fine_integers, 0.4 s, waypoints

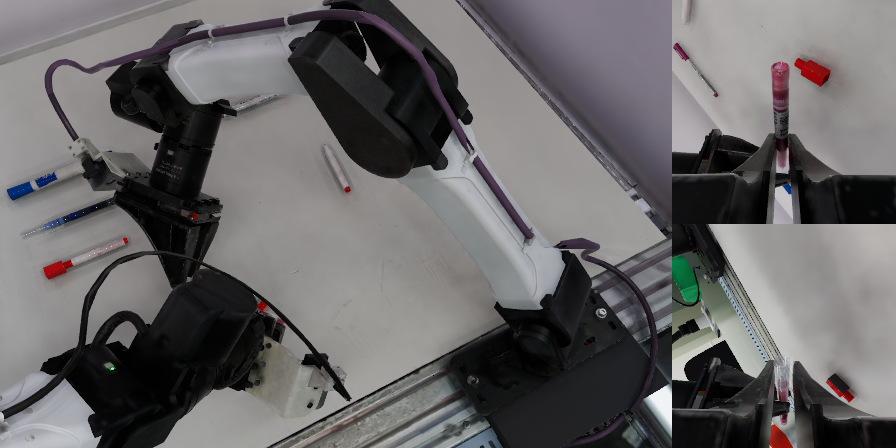R 249 24 75, -50 62 -61, 37 -49 -79, 14. L 190 -10 79, 43 -52 -74, -46 58 -68, 9. Camera -110 6 718, 45 -23 -86, -46 -89 0
24918,2425,7519,-21358,-7283,3810,1432,18962,-958,7889,-8991,25603,-9938,889

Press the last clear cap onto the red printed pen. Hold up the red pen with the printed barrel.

22307,575,8191,-21607,-6584,5157,0,21178,1271,8474,-9409,24603,-9422,0
